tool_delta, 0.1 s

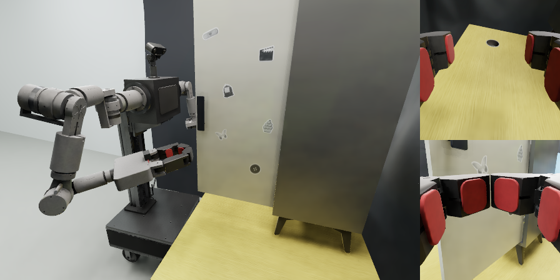R -66 310 732, 91 -15 38, 39 -2 -92, 1. L 395 516 1322, 89 34 -30, -28 -12 -95, 106. Base. Head 0 34. Camera 707, 0 34 94, 100 0 0

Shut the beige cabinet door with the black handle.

R501505531497505501499 L500500500 B500500500 E500499
